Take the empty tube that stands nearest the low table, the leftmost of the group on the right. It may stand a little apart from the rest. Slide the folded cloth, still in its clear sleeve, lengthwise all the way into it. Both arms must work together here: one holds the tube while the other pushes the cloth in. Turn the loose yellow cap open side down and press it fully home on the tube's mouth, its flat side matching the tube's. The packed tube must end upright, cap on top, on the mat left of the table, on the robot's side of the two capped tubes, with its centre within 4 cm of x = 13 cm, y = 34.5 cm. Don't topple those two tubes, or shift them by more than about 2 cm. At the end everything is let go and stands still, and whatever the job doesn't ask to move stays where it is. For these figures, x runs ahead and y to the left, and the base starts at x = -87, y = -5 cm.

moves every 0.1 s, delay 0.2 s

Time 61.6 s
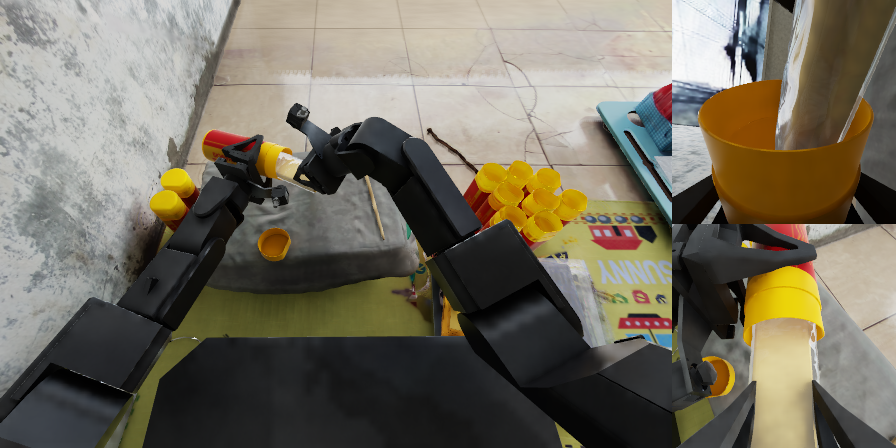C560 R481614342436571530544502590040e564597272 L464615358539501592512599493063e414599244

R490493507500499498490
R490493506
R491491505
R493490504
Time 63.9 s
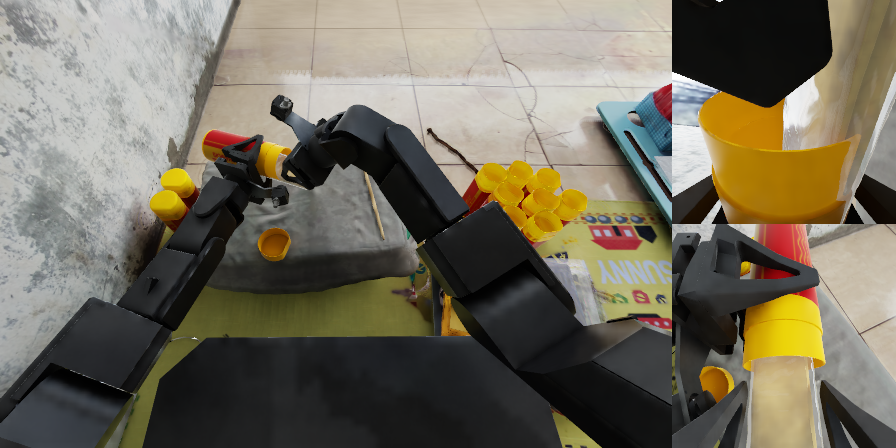C560 R477611344436571530543500591055e563596275 L464615358539501592512599493063e414599244

R530503489502502505500
R528508488501501504500
R521504491502501504500
R517502493501501504500
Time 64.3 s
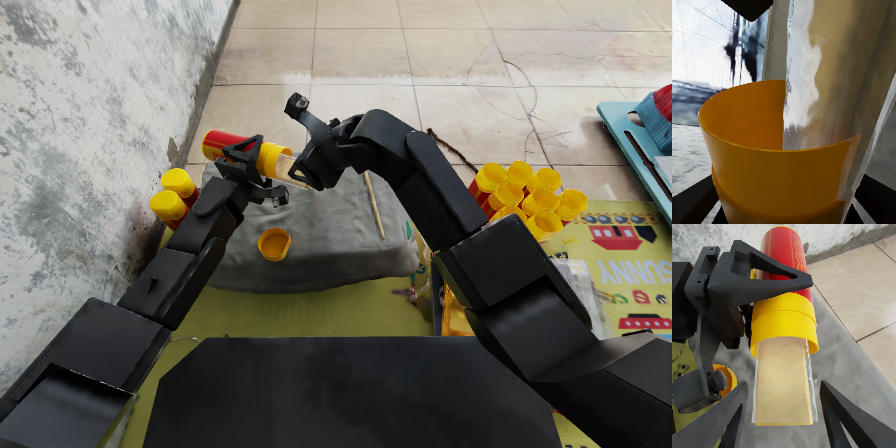C560 R483609341431565532543500590055e567597271 L464615358539501592512599493063e414599244

R516504493501501503484
R516506493501501502484
R516507493501501502491
R516507494501501502500
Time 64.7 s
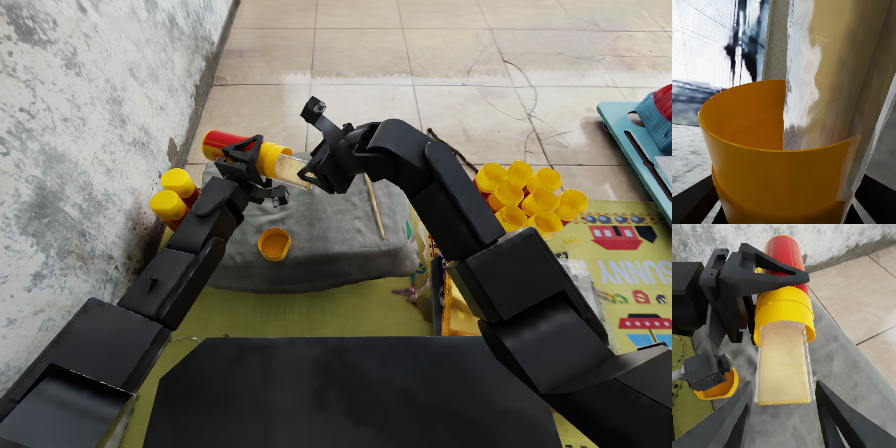C560 R486608339427560534542500591038e571599267 L464615358539501592512599493063e414599244

R514508495500501502483
R512509496500501502483
R510509496500501502485
R510510496499501500494
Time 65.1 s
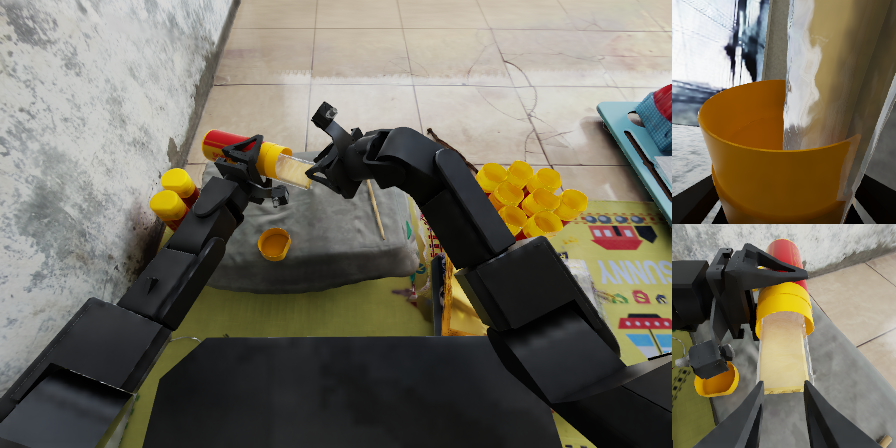C560 R488608339424555536542499591020e573600265 L464615358539501592512599493063e414599244

R510511497
R510509498
R510509498
R510508498
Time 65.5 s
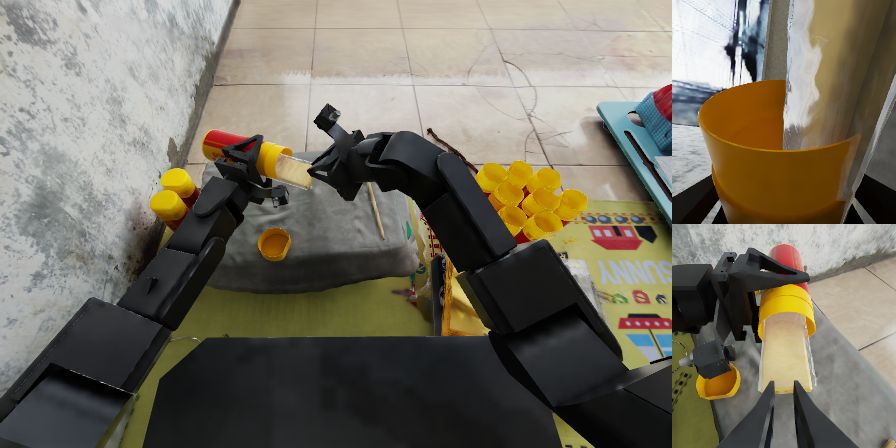C560 R488608338424554536542500591014e574600264 L464615358539501592512599493063e414599244

R507507498
R503504498
hold
hold
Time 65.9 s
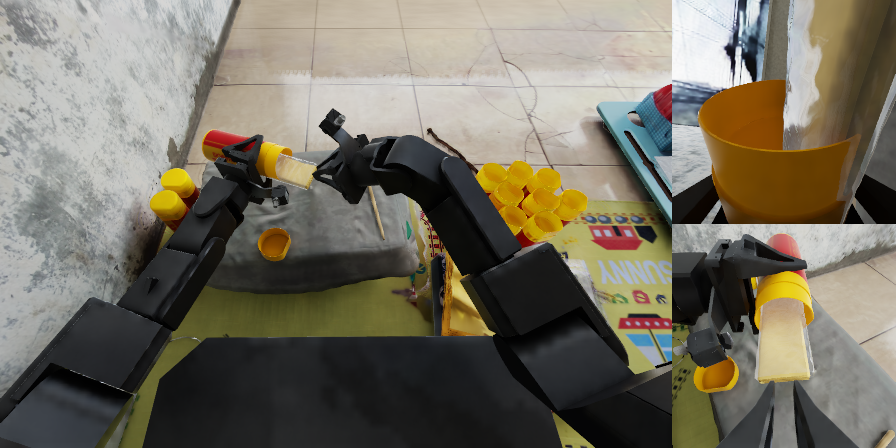C560 R490610338425555536543500590014e575600263 L464615358539501592512599493063e414599244

hold
R501501500
R501502500
R501505500
R500507499500500501500
R499509500
R498511500
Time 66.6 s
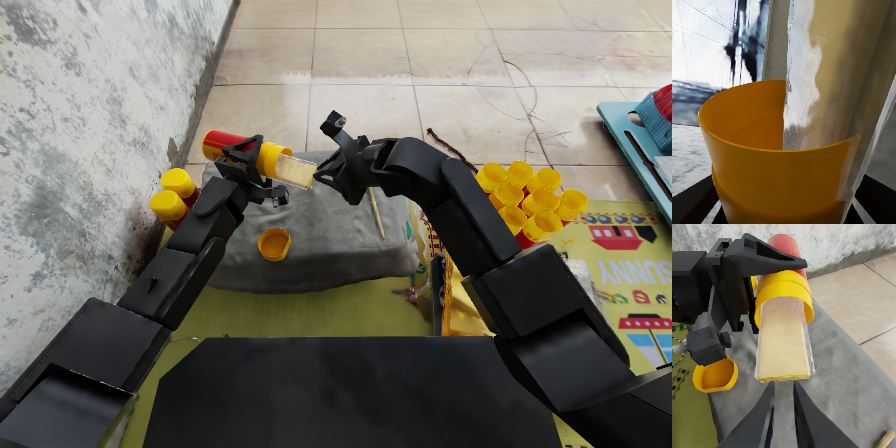C560 R490611338424554536543500590014e575600263 L464615358539501592512599493063e414599244

R493508503
R488504504
R482500506
R476496507
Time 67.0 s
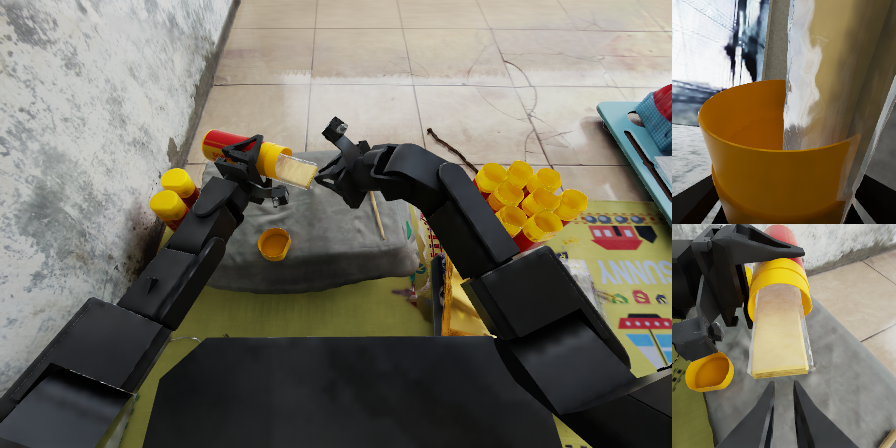C560 R491615339425555537544500590014e575601263 L464615358539501592512599493063e414599244

R472493508
R473490512
R475491511
R476492510
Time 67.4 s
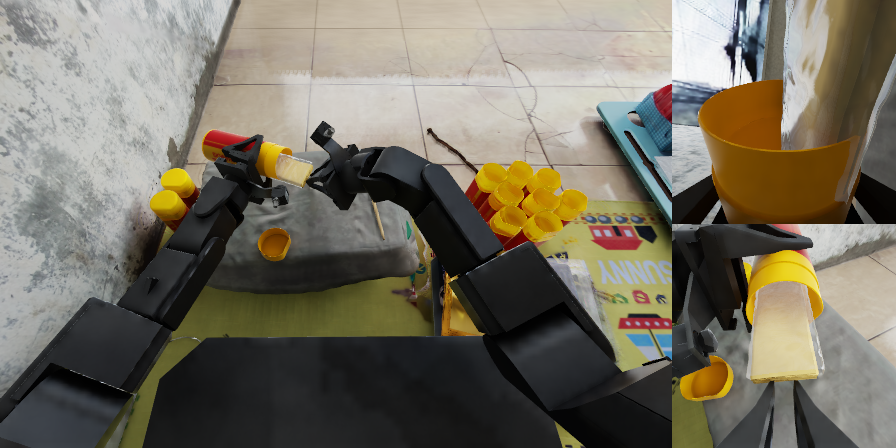C560 R484617341425556536544501590014e570600265 L464615358539501592512599493063e414599244

R477492509
R477492508
R480492507
R482492506
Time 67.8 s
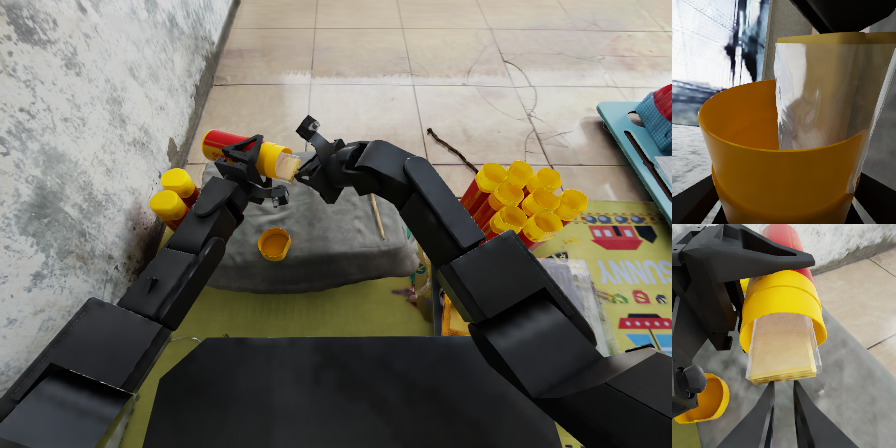C560 R480617343425556536544501590014e567599268 L464615358539501592512599493063e414599244

R487491505
R490490503
R498489499e506496504
R503488496e511497501
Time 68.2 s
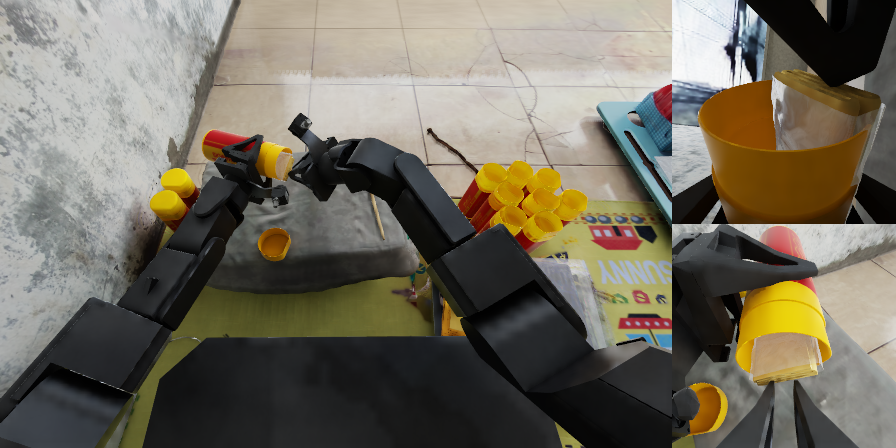C560 R478618344425556536544502590014e565598270 L464615358539501592512599493063e414599244

R504489497503499500500
R508492499
R505491497
R506492496
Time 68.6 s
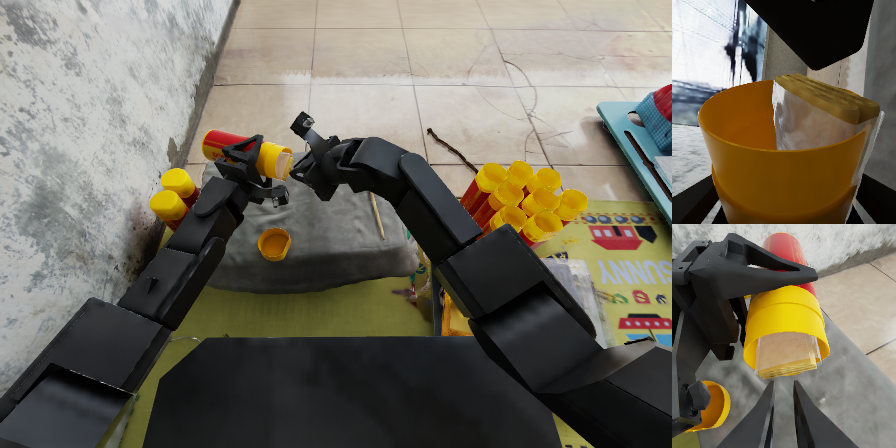C560 R479615343425555537544500590014e568598269 L464615358539501592512599493063e414599244

R506496496
R506496496
R505495496
R505495496
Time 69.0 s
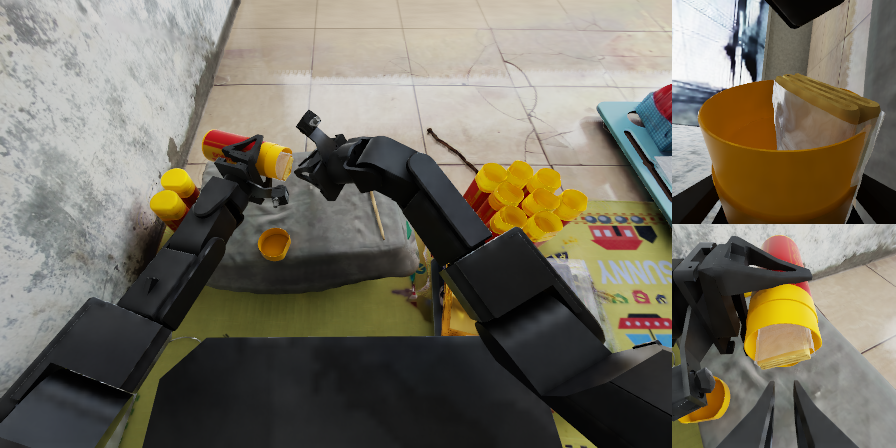C560 R482614342425555537544500590014e570599268 L464615358539501592512599493063e414599244

R503496497
R501497498
R499496499
R499496499
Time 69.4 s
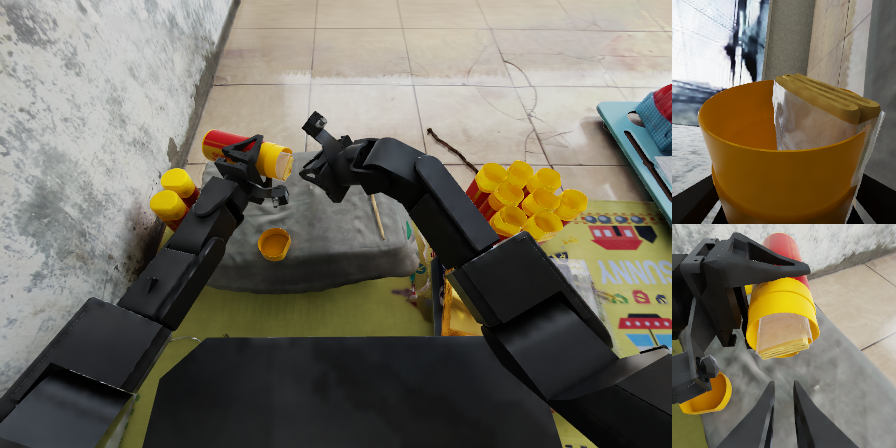C560 R484614341425555537544499590014e571599267 L464615358539501592512599493063e414599244

R499496499
R499498500
hold
hold
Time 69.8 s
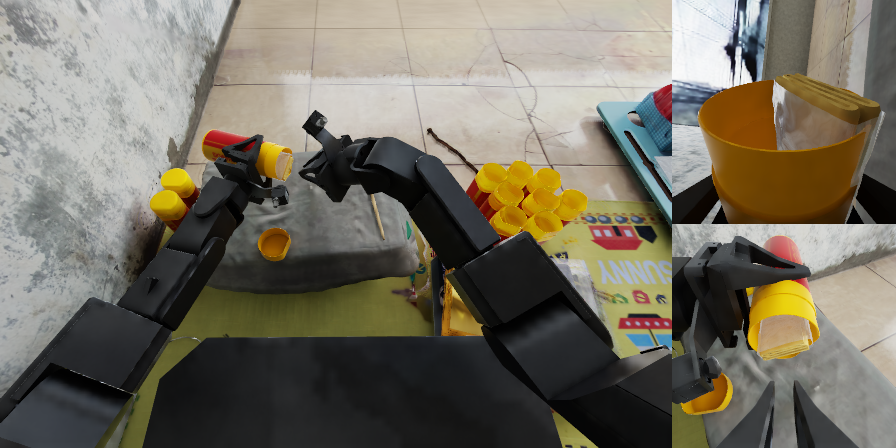C560 R483613341424554537544500590014e571599267 L464615358539501592512599493063e414599244

L499495501499501498490
L498490501498501496490
L497477503496502493490
L496464504495503490490
R500500499 L491453506496504490490
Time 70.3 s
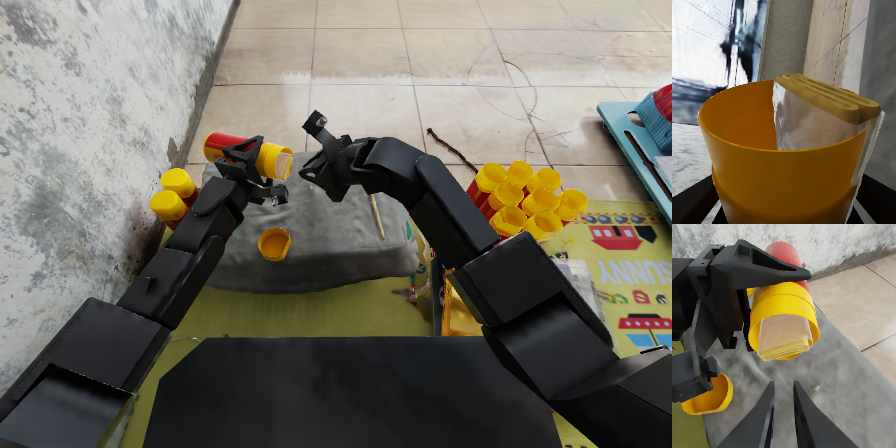C560 R483613341424554537544500590014e571599267 L465615358540505591520597485063e413598245

R499500498 L489447508496504489490
R499501498 L492456506498503492490
R498503494501501501508 L493459505497503492490
R497505490501502502508 L495461504493504488490
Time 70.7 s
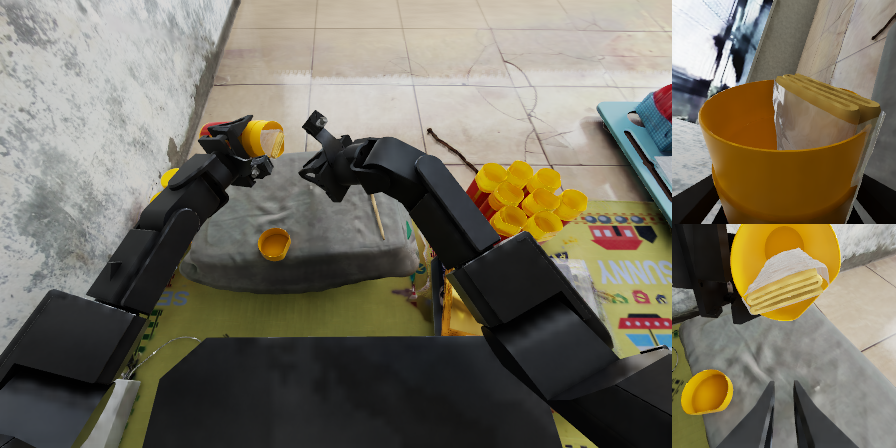C560 R483613341424554537544500590014e571599266 L462601360546507588533591475063e409596246

R497506489501501501505 L492462505498503493490
R495508486502502502512 L493460505497503493490
R493507484503503503512 L497463502491504489490
R490513474502503504519 L498460501491504489490
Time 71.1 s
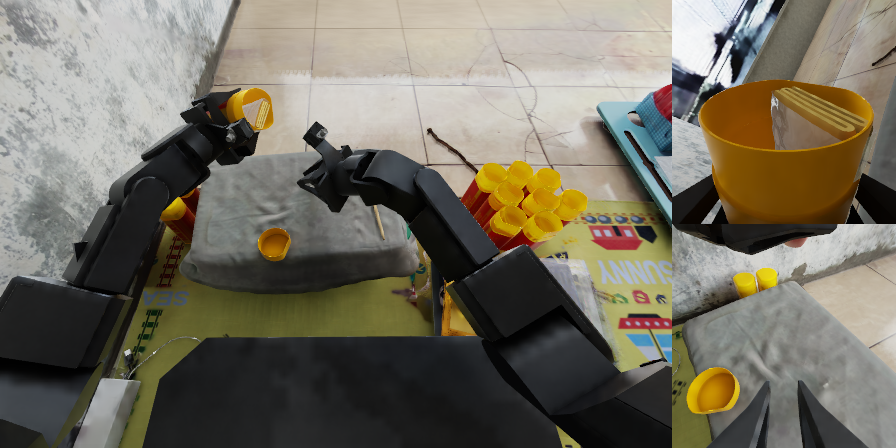C560 R483615338424551541547499588025e571602261 L461591361553511584546579461063e407593250

R488515472502503505513 L499460500491505489490
R488513472502503505519 L501466499491505489490
R487511474502503504514 L502470499490504489490
R485509473503503505520 L503471499489504489490
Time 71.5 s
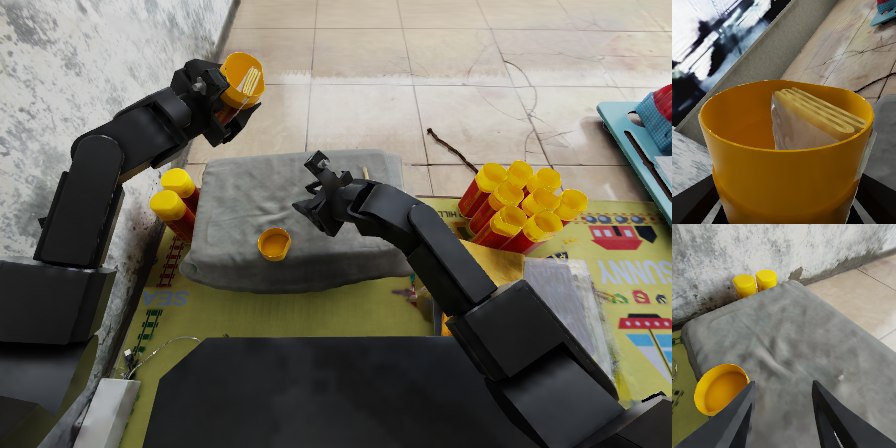C560 R482622329424546547552499585048e571606251 L463579360561515578556561444063e406590254

R484508474503503506513 L504473500489505489490
R487504481501501504507 L503482502494503493490
R488503485501501503513 L503488503494502494490
R489500489503502503513 L506489499491503492490
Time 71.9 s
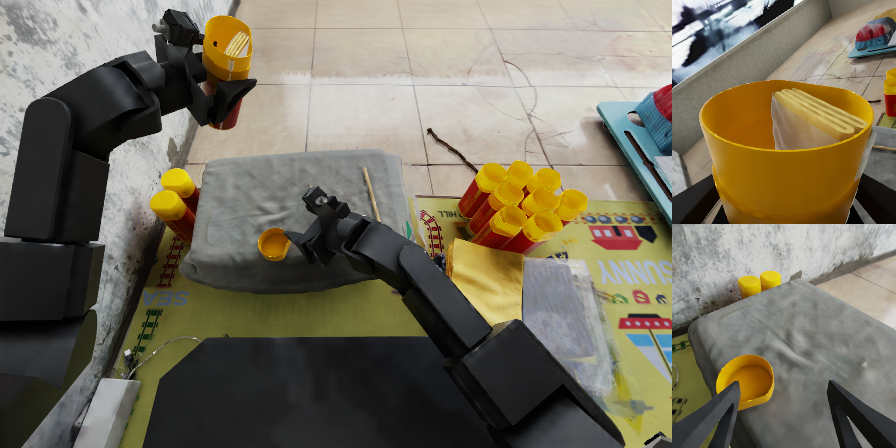C560 R479628320424541551556500583067e570609241 L464569359568517572560544433063e406588259

R488504484501501503507 L505485501494503493490
R489504485 L504488502497502495490
R491501491501501502509 L502492502496501496490
R491498494502502503509 L504492500495502495490
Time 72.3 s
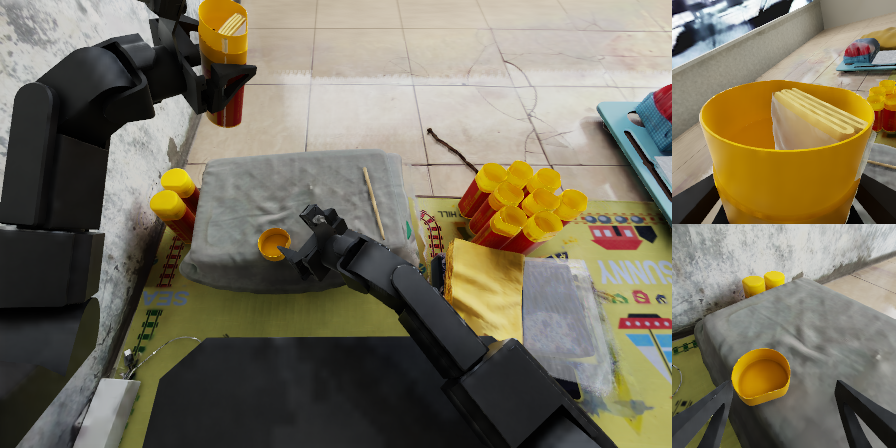C560 R478630316424538554558500582078e569610236 L465565358572518567560532427063e406587261

R490501490500501502505 L504490502496502495490
R490502489500500502500 L505490501496502495490
R491499493 L504494501497501497490
R492500494 L505495501497502497490
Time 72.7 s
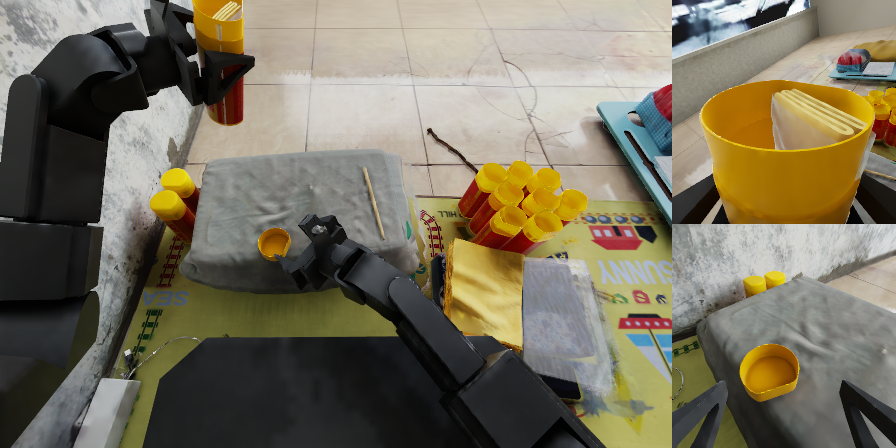C560 R477631314425535556560500580086e569610233 L466562358574518565561522424063e406586263

R492500494501501501500 L506493500497503496490
R491500494 L505495502
R491499494 L504498501
R492496498 L504501501
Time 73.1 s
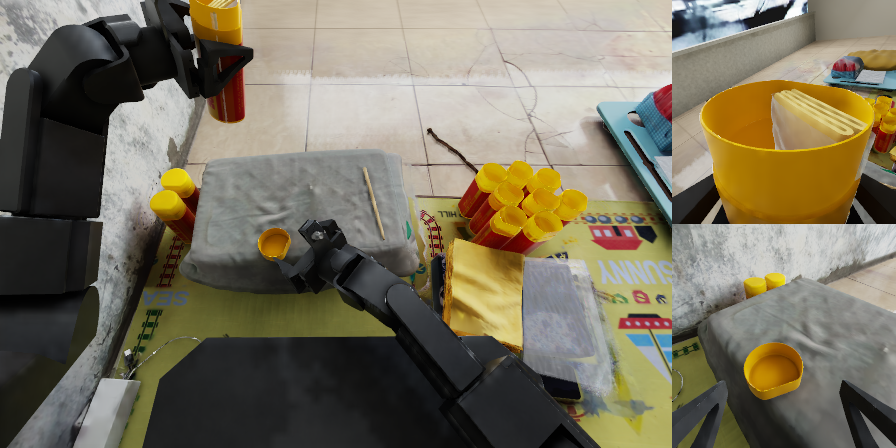C560 R477632312425534557561500579086e568610231 L466560357576517563560518422063e406586264

R493496499 L504501501
R493497499 L504501501
R493497499 L504501500
R495497499 L503499500
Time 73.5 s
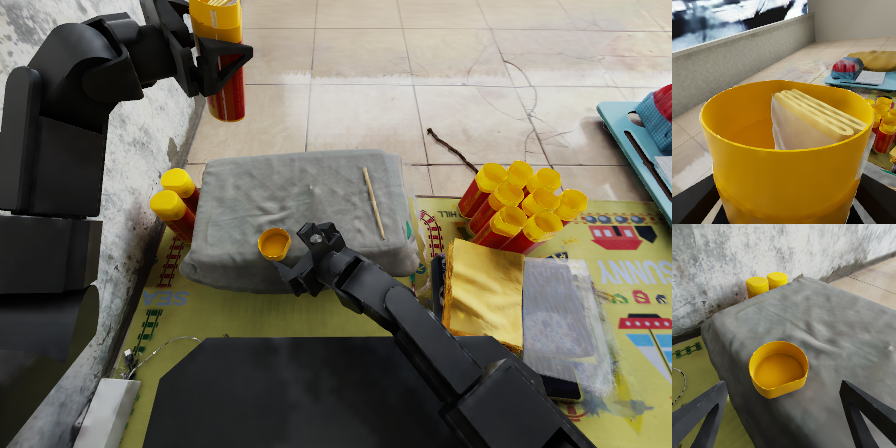C560 R476632312425534557561500579086e568611231 L466561357576518563560518422063e406586264

R498499499 L502498500
L502498500
L501499500
hold
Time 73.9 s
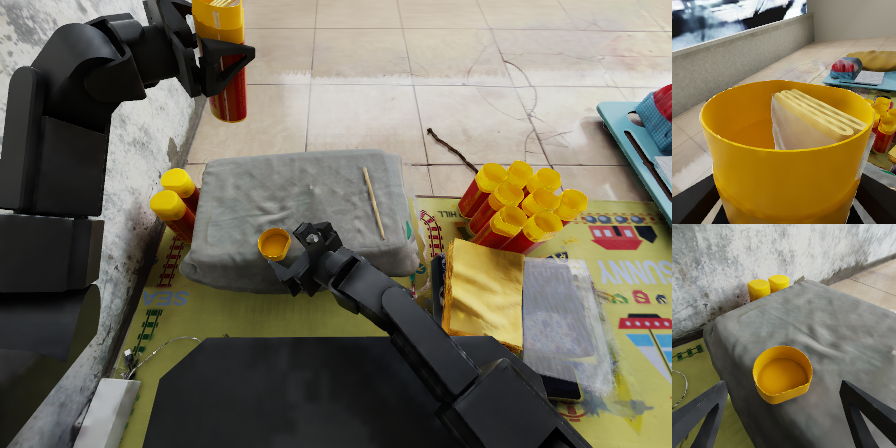C560 R475631312425533557560500580086e567611231 L467560358576517562560518422063e407586264

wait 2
R498501501
R497503502
R494507504
R492510508
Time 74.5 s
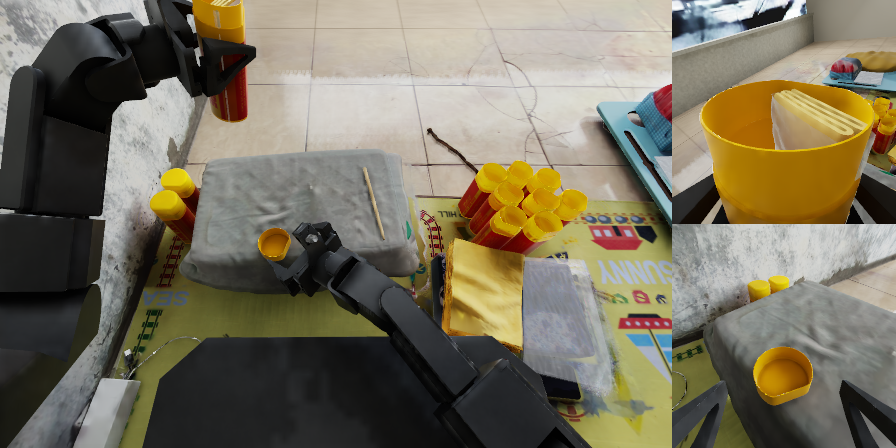C560 R474632312425533557561500580086e566611231 L467560358576517562560517422063e407586264

R489512510
R489511512
R492506514
R494504513
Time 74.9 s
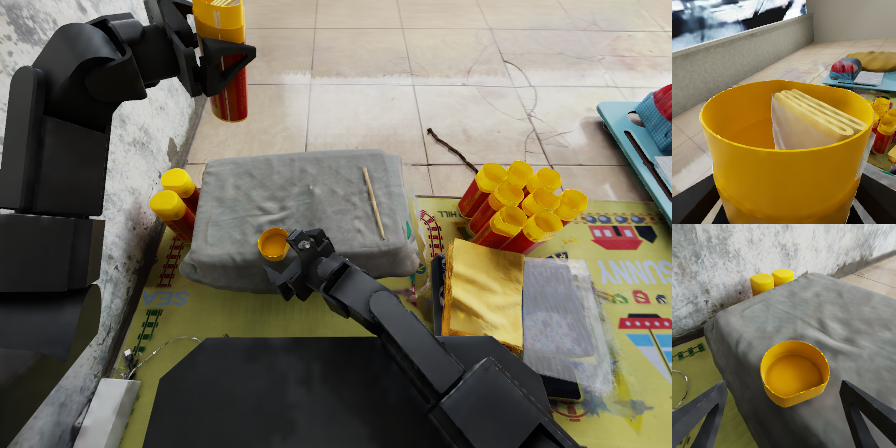C560 R470637312425534556560502580086e563611232 L467560358576517562560517422063e407586264

R495504510e501497517
R495504510e501497518
R497502509
R501505511
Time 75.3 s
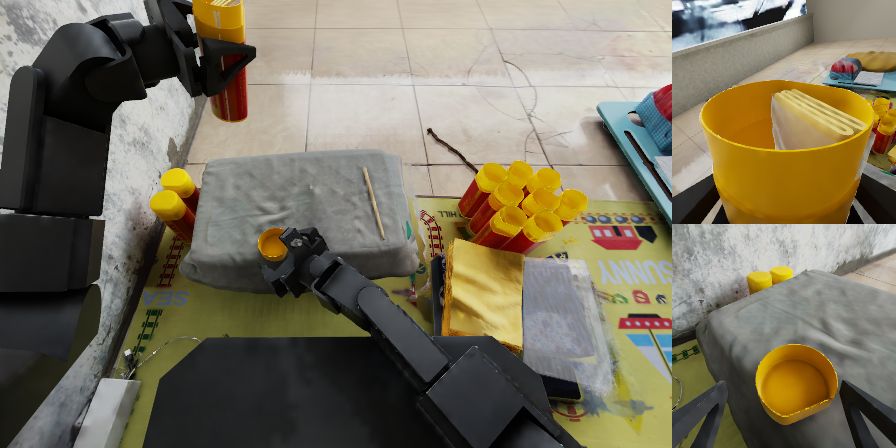C560 R466639313424533556560502580086e561611236 L467560358576517562560517422063e407586264

R500504511
R499500511
R499497510
R499497509
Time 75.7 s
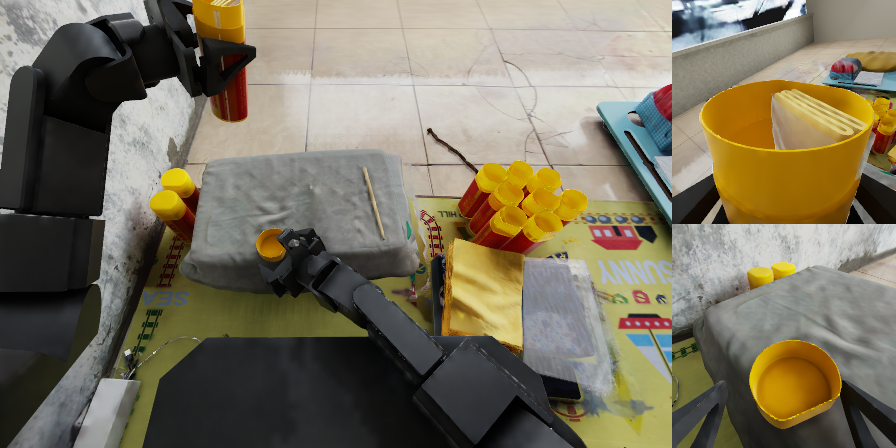C560 R466642315425534556560502580086e561610238 L467560358576517562560517422063e407586264

R500498508502500500495e504497512
R500496508502500500495e504497512
R502497507501499500491
R505498508501500500491
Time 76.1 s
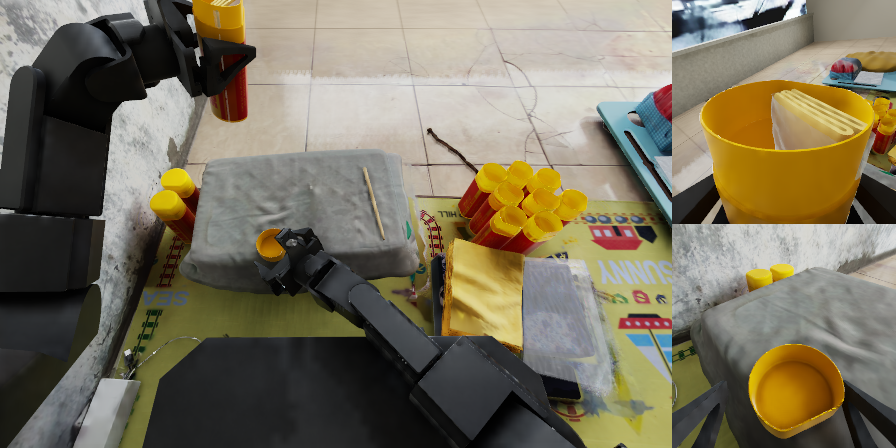C560 R464641315424533556560501580082e560610239 L467560358576517562560517422063e407586264

R506499508501501499491
R505499507501501499491
R504500504500500499491
R504501502500500499491
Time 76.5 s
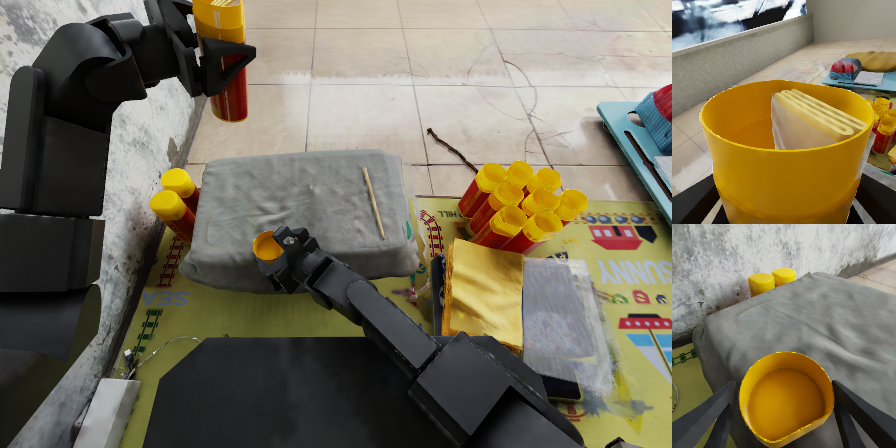C560 R464641316424532557560501580067e560610241 L467560358576517562560517422063e407586264

R503500502500500500491
R501500500500500500495
R501500500500500500495
R501500500500500500495
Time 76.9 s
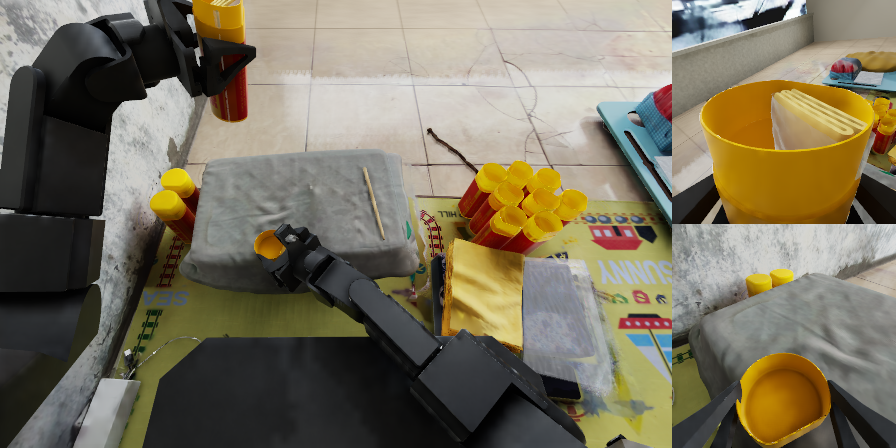C560 R465641317424532557560501580064e561610241 L467560358576517562560517422063e407586264

R501500500500500500506
hold
hold
R502497499 L501500499498500500506
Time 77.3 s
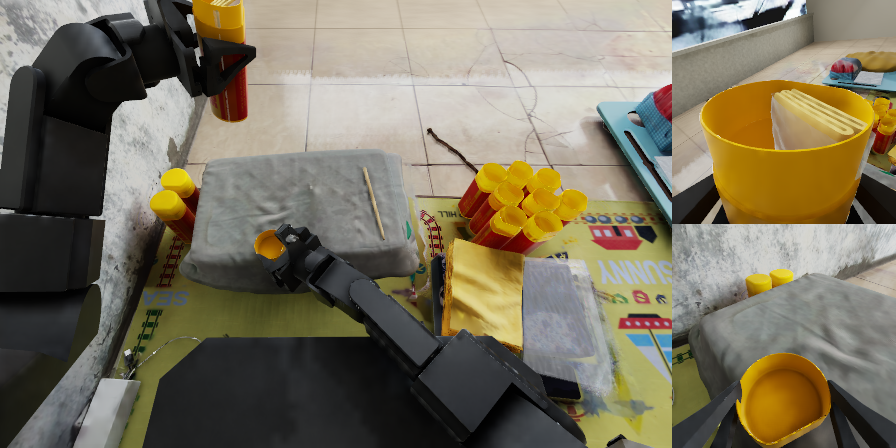C560 R465641317424532557560501580064e561610241 L467560358576517562560517422063e407586264

R502493498 L502500498497500499500
R505485497 L504500496496501498500
R506477495501500501500 L507501493493501497500
R509466499506499501500 L509504492490502498500
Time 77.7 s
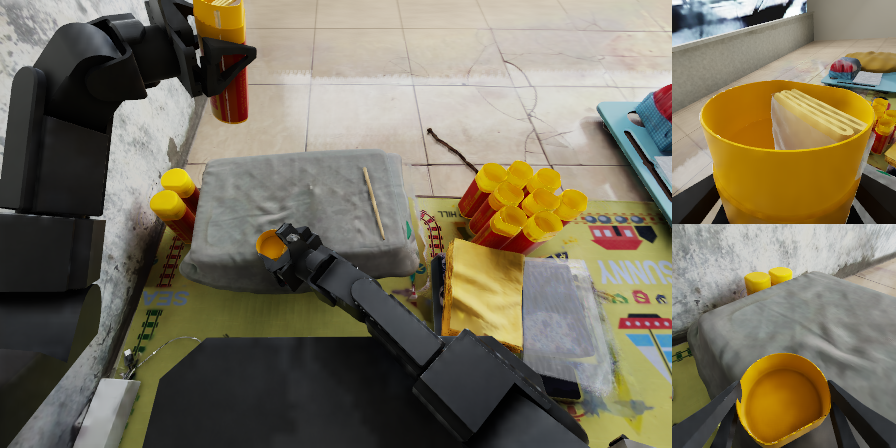C560 R468638317425534557560499580064e563610241 L467561357577519561560511421063e407586264

R512465499509498501500 L513502488490503497500
R518468503513497499500 L513502488490503497500
R521471508516495498500 L514500486490503496500
R512480506510497499500e519494509 L511501490495502498500
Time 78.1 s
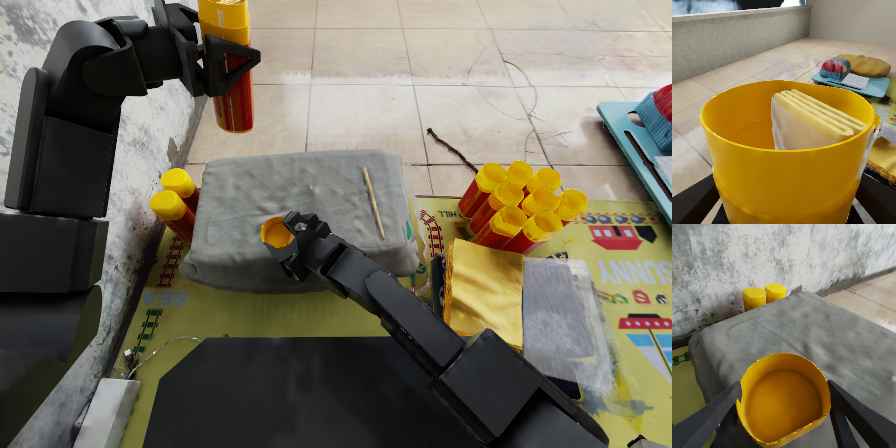C560 R473629319424528559558490581064e569609242 L470562355579524557559497419064e407586265

R513478511512497498500 L512501489495503497500
R512470510517494499500 L511503488491503496500
R512478509513496498500 L510502490494502498500
R514480510512497497500 L511501489494502498500
